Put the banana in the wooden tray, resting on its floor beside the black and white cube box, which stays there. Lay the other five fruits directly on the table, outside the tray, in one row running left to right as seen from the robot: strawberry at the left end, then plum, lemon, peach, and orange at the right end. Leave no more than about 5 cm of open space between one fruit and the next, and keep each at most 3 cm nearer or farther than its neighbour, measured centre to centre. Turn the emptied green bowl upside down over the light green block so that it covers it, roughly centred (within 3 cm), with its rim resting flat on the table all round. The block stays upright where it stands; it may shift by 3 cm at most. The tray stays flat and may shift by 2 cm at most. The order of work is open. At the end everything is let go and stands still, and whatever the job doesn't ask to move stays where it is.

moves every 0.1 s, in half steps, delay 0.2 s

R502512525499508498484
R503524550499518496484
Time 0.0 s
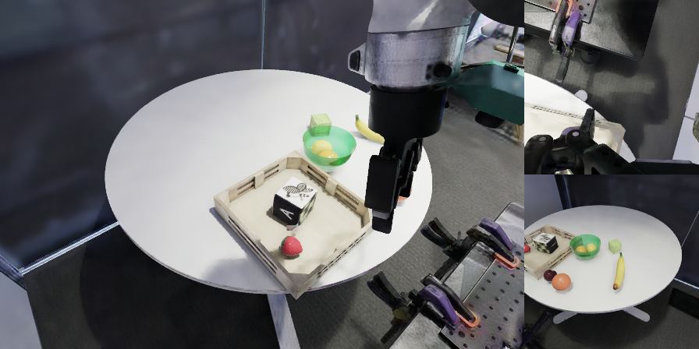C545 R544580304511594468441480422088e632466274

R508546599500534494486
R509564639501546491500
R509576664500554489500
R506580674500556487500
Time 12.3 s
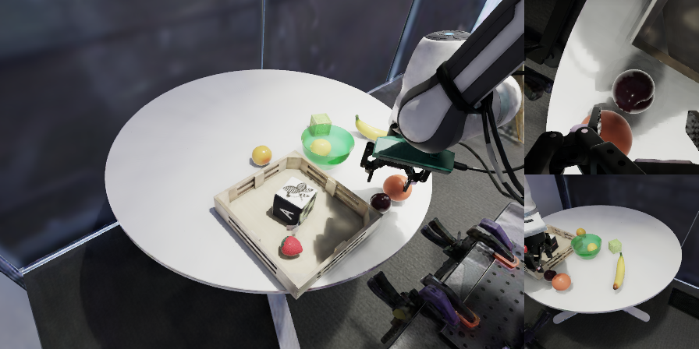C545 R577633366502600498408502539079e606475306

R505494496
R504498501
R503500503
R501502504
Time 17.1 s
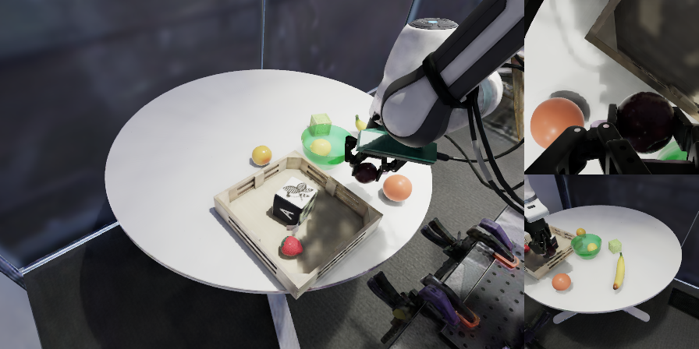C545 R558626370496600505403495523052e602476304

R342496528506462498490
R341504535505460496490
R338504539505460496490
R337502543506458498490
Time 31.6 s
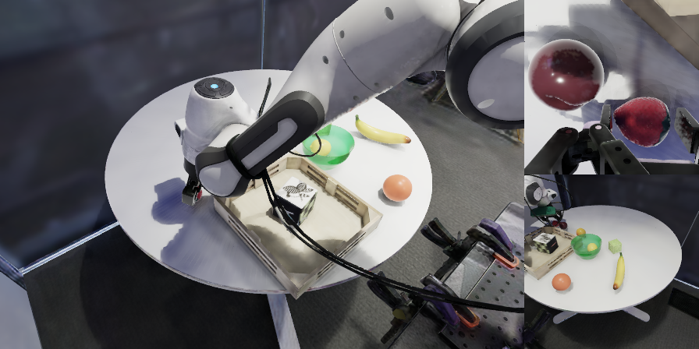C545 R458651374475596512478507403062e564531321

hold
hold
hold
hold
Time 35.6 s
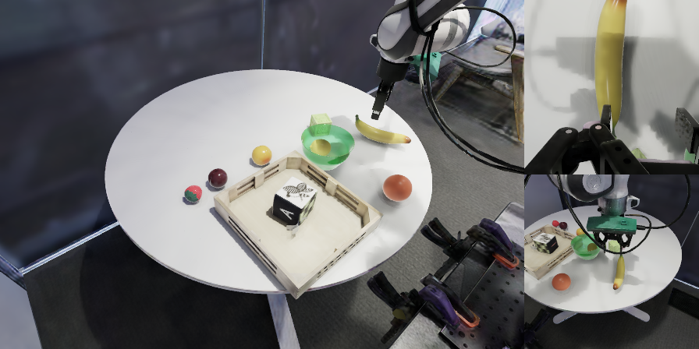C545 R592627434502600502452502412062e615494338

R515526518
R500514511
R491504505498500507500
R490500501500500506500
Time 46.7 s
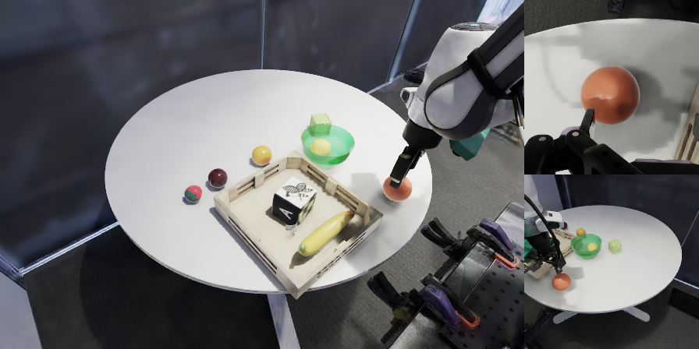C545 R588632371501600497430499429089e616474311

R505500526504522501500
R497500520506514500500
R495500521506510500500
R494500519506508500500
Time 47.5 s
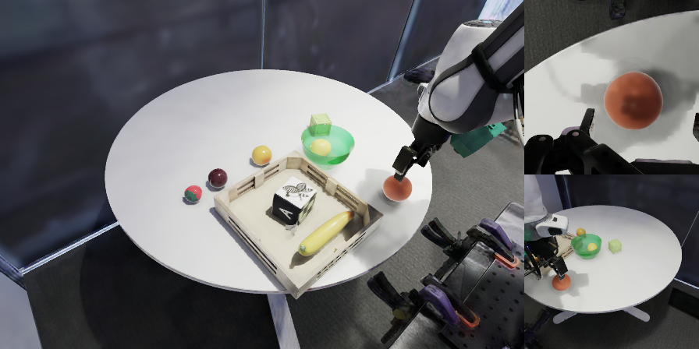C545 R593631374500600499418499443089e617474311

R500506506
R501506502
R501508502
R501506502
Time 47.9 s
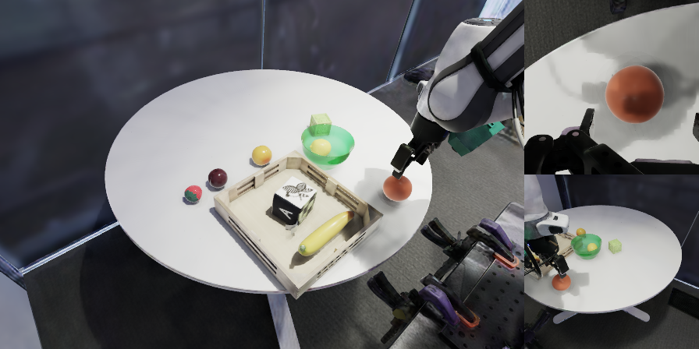C545 R592631375499600500417499444089e616474311

R501506502
hold
hold
hold
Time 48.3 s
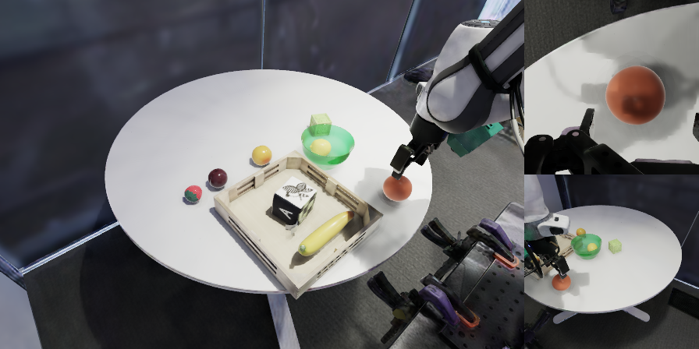C545 R592632376500600500417500444089e616475312

hold
hold
R502526499
R503554501
R502580499
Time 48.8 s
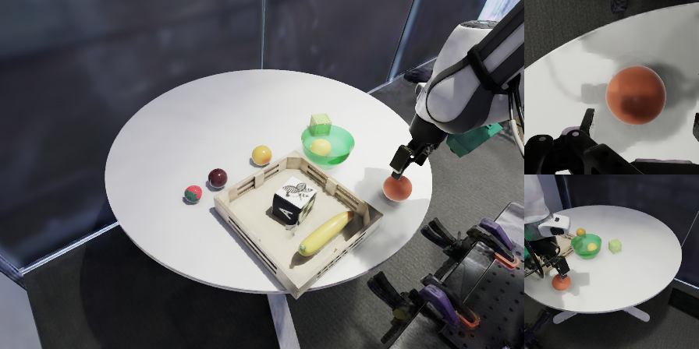C545 R592632376500600500417500444089e616475313

R502596499
R498586501
R497570503
R496544506
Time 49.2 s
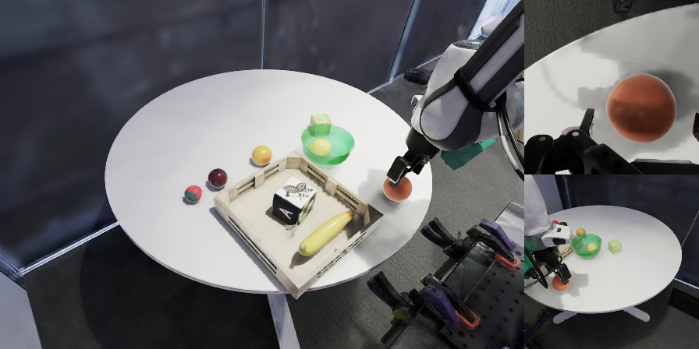C545 R593641375501600500417501444089e612480320

R496524506
R495508504
R497502503
R498498501499500503460
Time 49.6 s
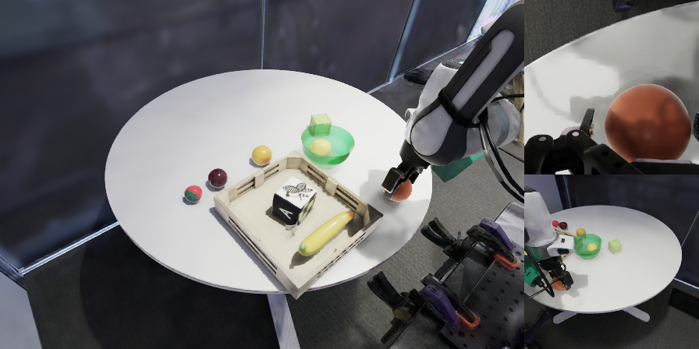C545 R593649376501600500417501444089e609485326

R497500499499500503460
R499500498499500503460
R499500498499500503460
R501502497498500501460
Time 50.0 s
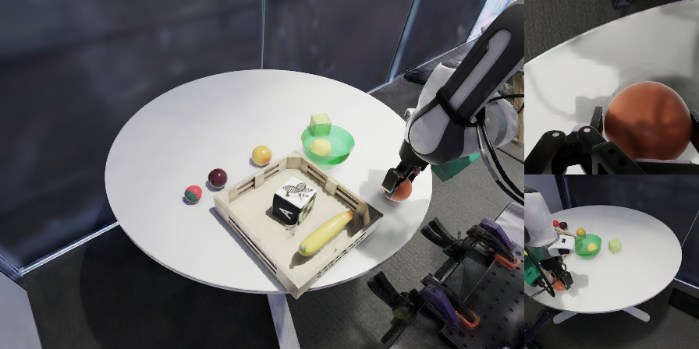C545 R592649376500600500417500444070e610485327

R501502497500500500460
R501502497500500500460
R501502497500500500460
hold
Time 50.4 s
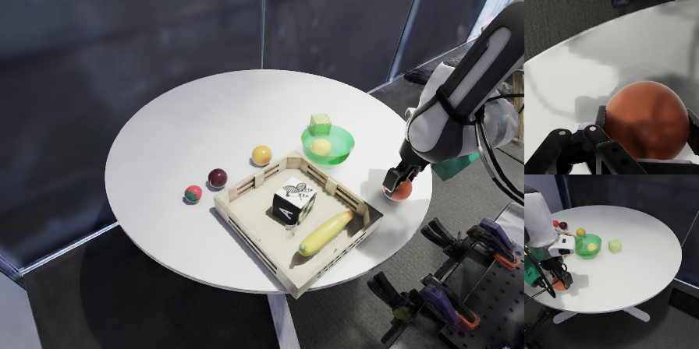C545 R592649376500600500417500444069e610485327

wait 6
R501474497
R501448497
R501394497
R502342495
R493302498
R484280497
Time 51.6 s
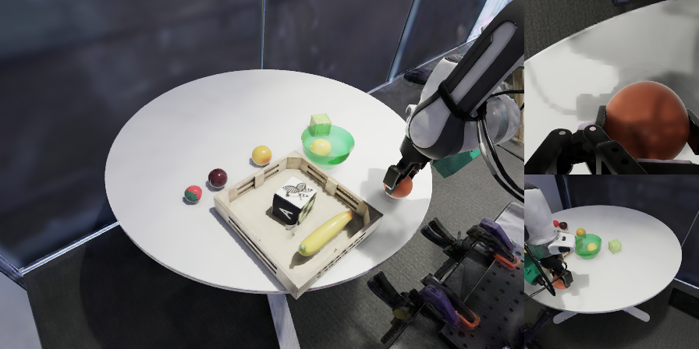C545 R592645377499600500417499444069e612482323

R447312517
R415350536502502499490
R384408562504504499490
R364454584502504499490
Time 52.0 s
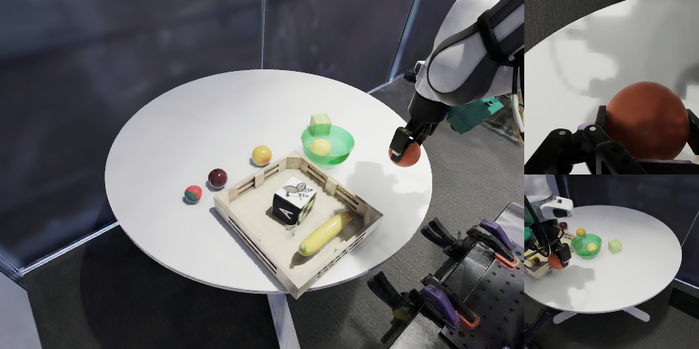C545 R587619381498600501418498443069e618472306

R356484598501504497490
R352500608501504496490
R349506613499506496490
R349506617501506496490
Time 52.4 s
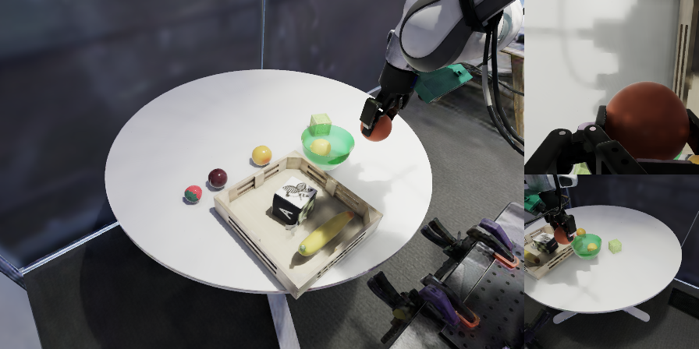C545 R568610392495600504419498442069e615473307

R347502620501506496490
R347500620501506496490
R349512619502506495490
R351526619502506495490
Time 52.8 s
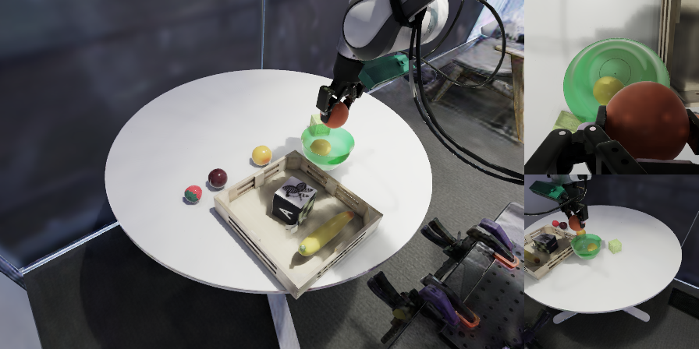C545 R542611408492600505418497442069e603484321

R384574596502506495490
R413618578502506493490
R450646552502504493490
R470652536504504492490
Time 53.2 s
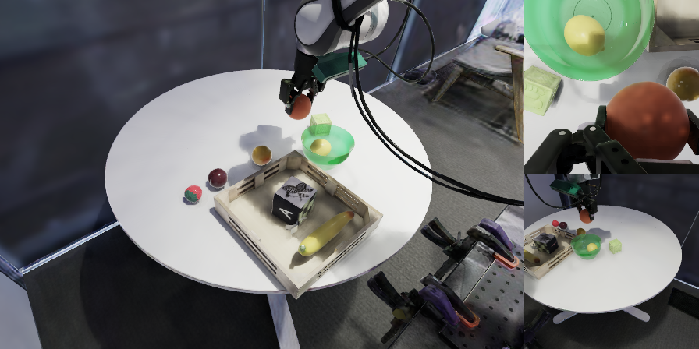C545 R524620421491599506418496443069e593499331

R478626529504504494490
R481596524507504495490
R481558524507504495490
R480530522507504495490
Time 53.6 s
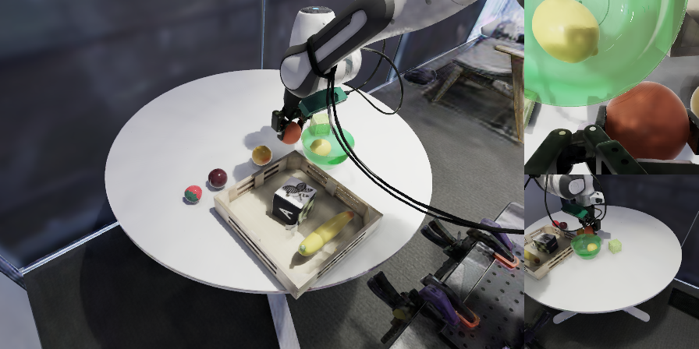C545 R523642422493600504418496443069e587513338

R481506519507504495490
R484496516505504496490
R488496513505504496514
R489496510505504496514
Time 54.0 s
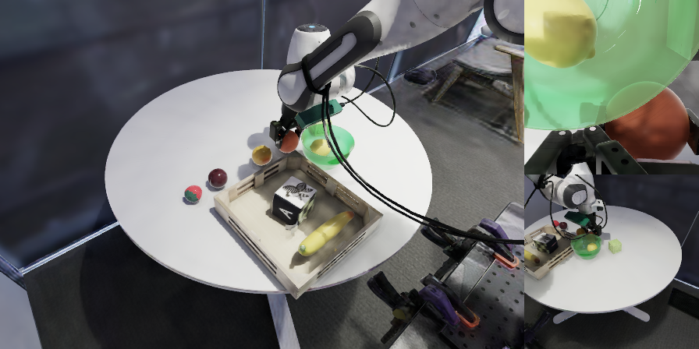C545 R522649424492600505418496443069e586520340

R491496510505504496514
R491494510505504496507
R489490510505504496500
R491490510505502496500
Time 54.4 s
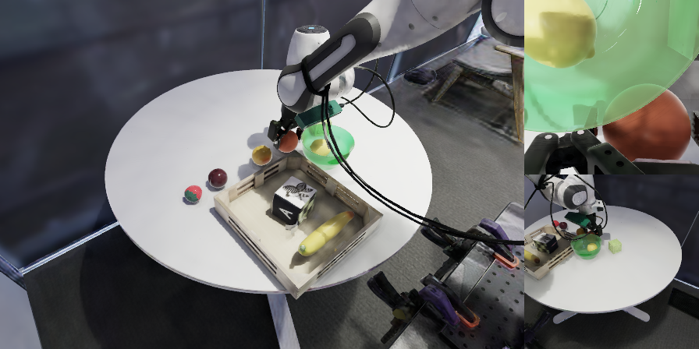C545 R522650424492600505418496443083e585520340

R494492508
R501496504
R505500502
R506500500
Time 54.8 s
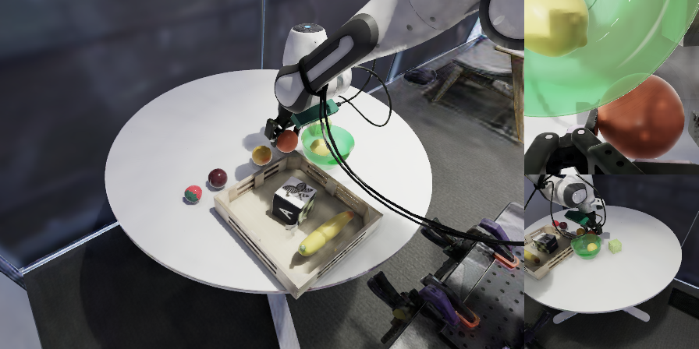C545 R520648425493599507417498444082e585521340

R506500498
R504500499
hold
R501500497
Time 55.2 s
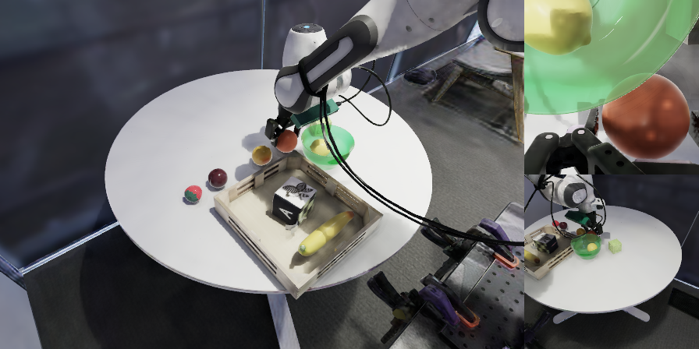C545 R520649426494599508417499444082e584521340

R501498497
hold
hold
R502470495
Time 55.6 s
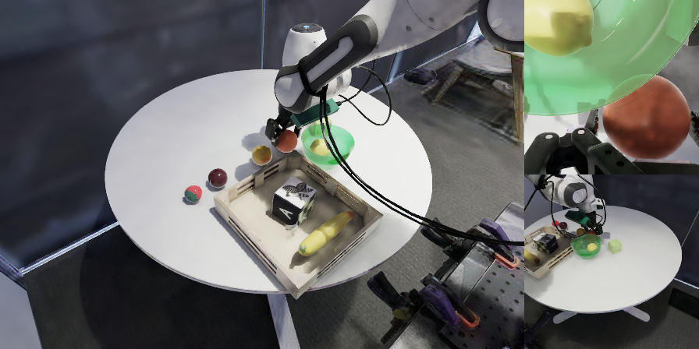C545 R521649425494600507417499444082e584521340

R506440492
R528392477505510502489
R552352460510518503489
R600368429522538507492
R639398402532554512500
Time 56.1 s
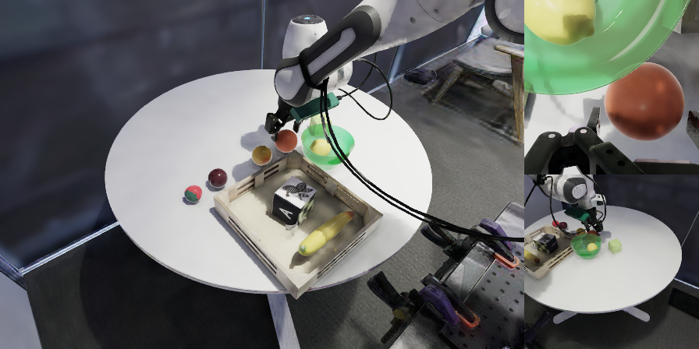C545 R521642427494599509416500446075e585516338

R654450384534556513500
R661494367528552513500
R638522375519540510500
R601520403514528510500
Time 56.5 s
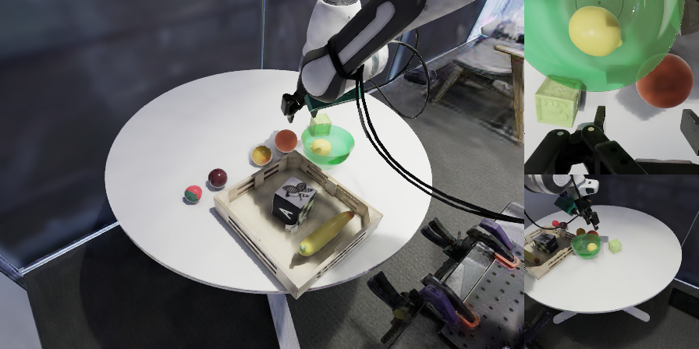C545 R534627423493596527405503468071e588498326

R560502436507516508500
R533488461505508507500
R517478477503504508500
R513476483503502508500
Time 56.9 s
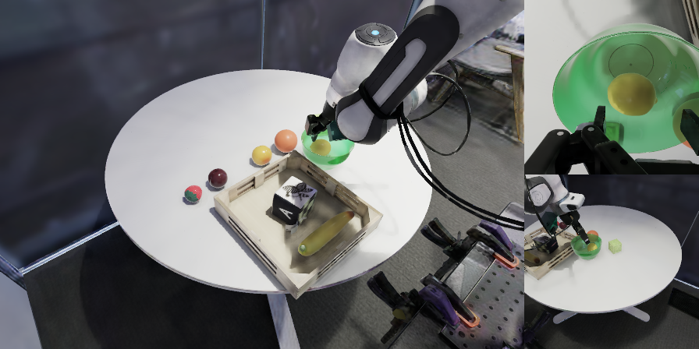C545 R548633411496594534402503482071e586493319

R511478483502502506500
R511482483502500506500
R513486483
R509492484
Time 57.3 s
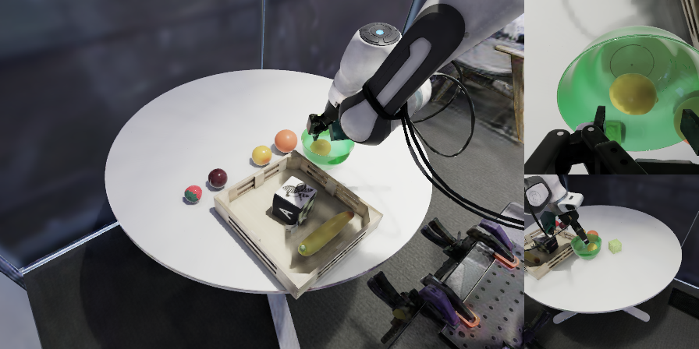C545 R548631411495594535401501483071e587492318

R507498489
R503500497
hold
R497504503
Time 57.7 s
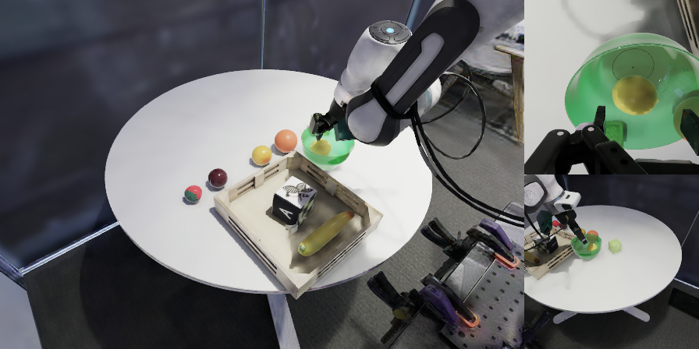C545 R550630408494593535401500483071e589490317

R497504503
R497504503
R498504505
R498504505
R498504505
R498502505
R498502505
R499514515500484500500
R502526523500466500500
R501560538502464499500
R501588551502468499500
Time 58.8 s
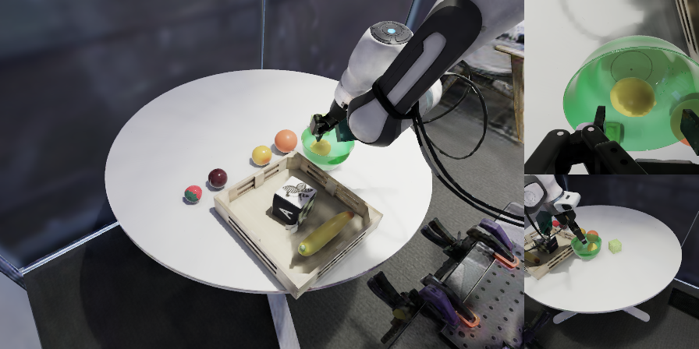C545 R549630408492594534402500478071e590490318

R491598548502480499500
R482600540500490500500
R477582531
R478564527
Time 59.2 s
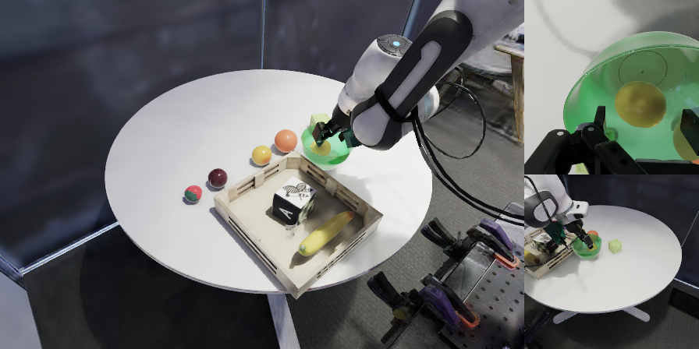C545 R551639413487594533406500465071e593496329

R484540521
R490524514
R495514510
R496510508
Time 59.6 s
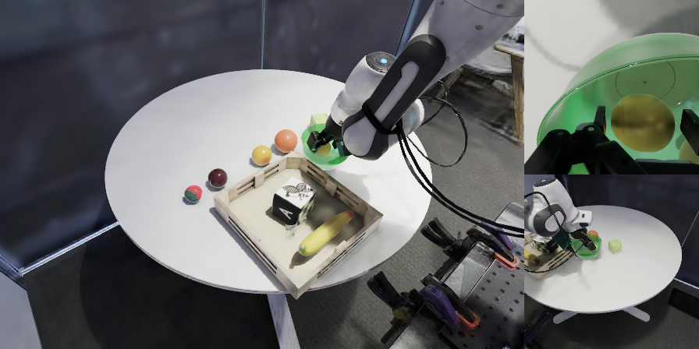C545 R548648416486594533407499463071e591503334

R498510505502498499460
R497512503500498500460
R499512503500500500460
R500510500499500498460
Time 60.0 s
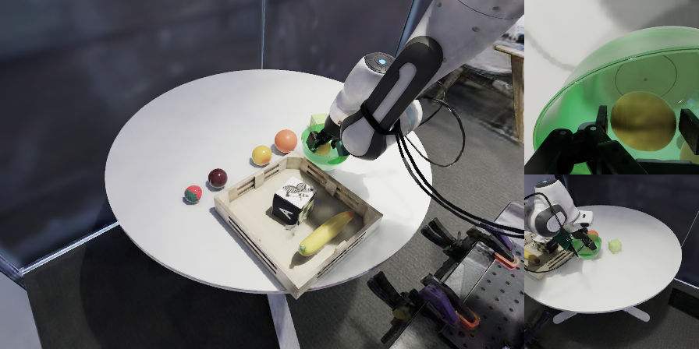C545 R548648417486593533407499463059e591504334

R500510500499500498460
R501510497499500498460
R501510497499500498460
R501510497
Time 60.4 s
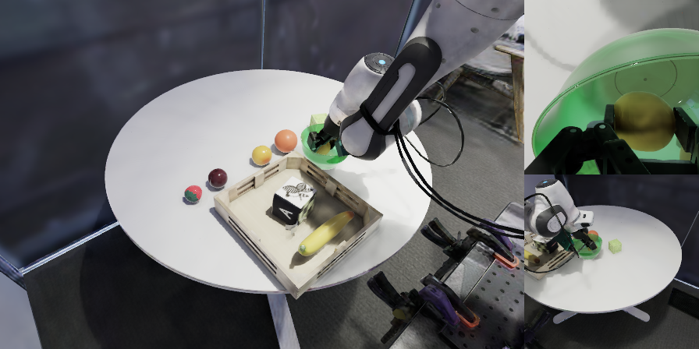C545 R548648417486593533407499463057e591504334

R501510497
R501510497
R503510497
R503510497
R503510497
R503510497
R503510497
R503484497
R503458497
R498406494
R495356493499498498490
R462334477495480493490
R433332456493462487490
R396376433490442482490
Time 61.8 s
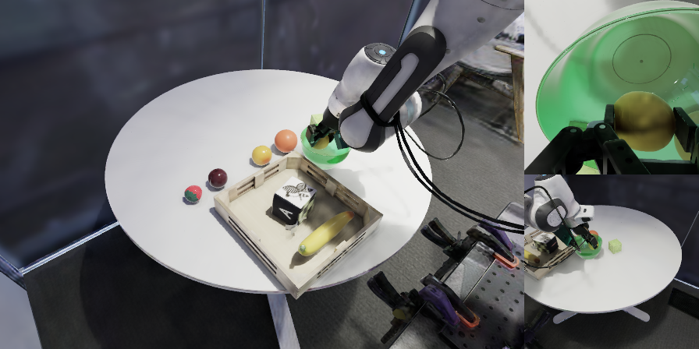C545 R545640420485593534408500461057e592501332

R371420425488430479490
R358458429489424476490
R354480441492420477490
R351490451492418477490
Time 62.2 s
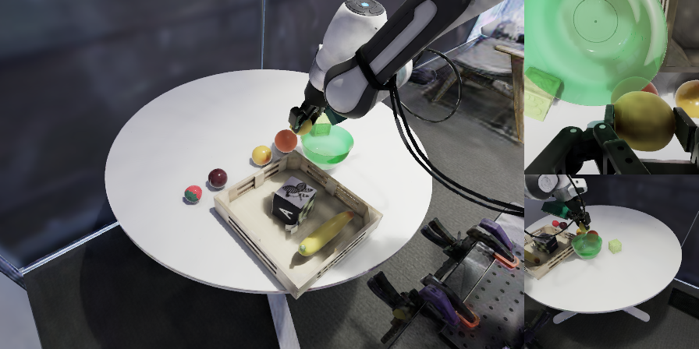C545 R527624411483595526423504436057e595492326

R347494459492418477490
R355522467495424479490
R361548473495428480490
R400588487497448484490
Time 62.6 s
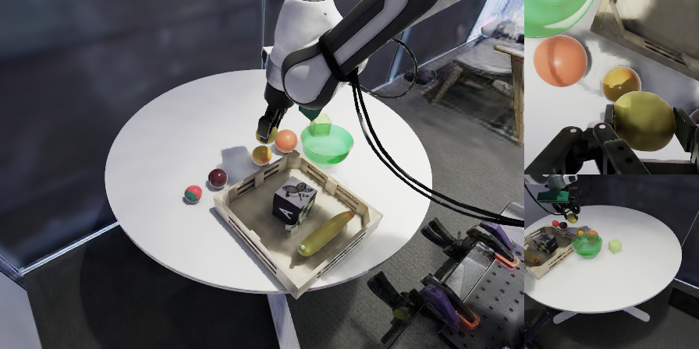C545 R504623401485598514458506410057e590498327

R434618498498468488490
R467616508501484491490
R483600512502492493490
R488562515505496496490
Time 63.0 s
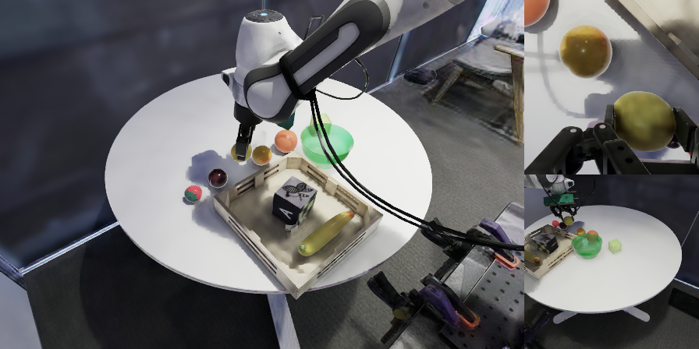C545 R490636396488599507483505402056e582512332

R486532515506496498490
R486506514506498500490
R500500500500500500490
hold
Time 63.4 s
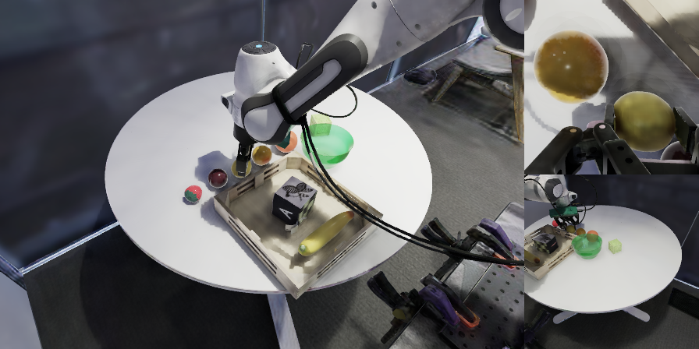C545 R490648397489599506484504401057e579522335

hold
hold
R501500497500500500514
R501500497500500500514
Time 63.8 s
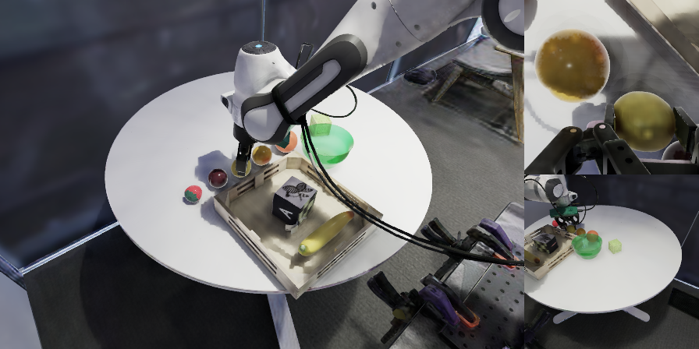C545 R489648397489599506484504401057e579522335

R501500497500500500514
R501498497500500500508
R498490501
R496486501
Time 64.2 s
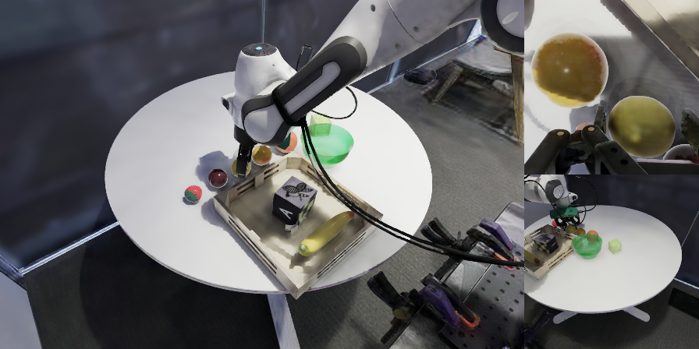C545 R490650397489599505484503401071e579522335

R496486501
R498488501
R500490500
R499492498
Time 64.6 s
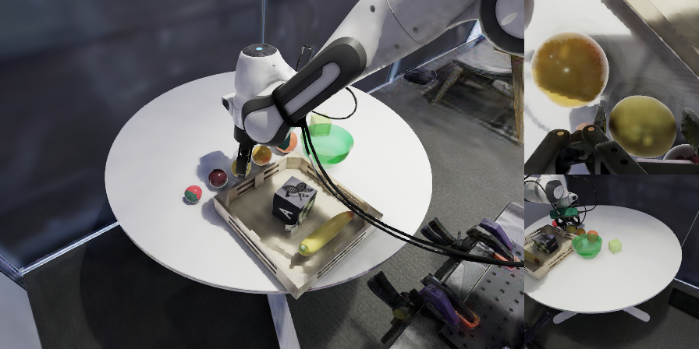C545 R490649397489599505484504401071e579522336

R501494497
R503498497
R504500494
R504502494
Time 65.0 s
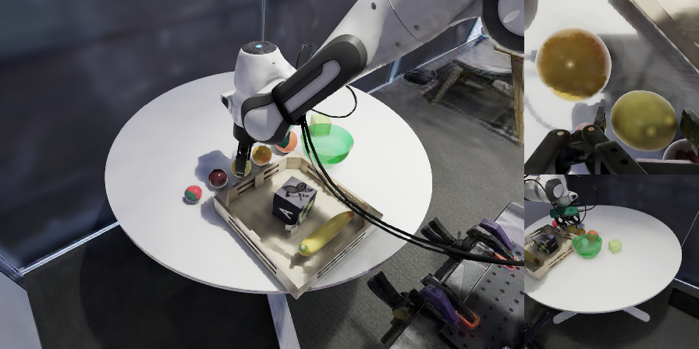C545 R489648397488599506484504401071e579522335

R504502494
R504502494
R504500494
R503500497
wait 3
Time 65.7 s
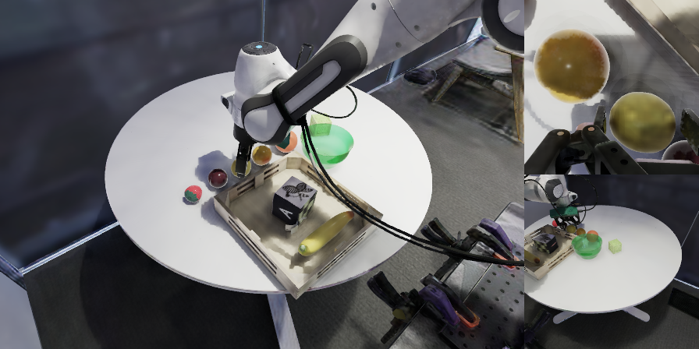C545 R489648397489599506484504401071e579521335

R505470496
R509442495
R514390493
R522350490
R529322486
R536310481
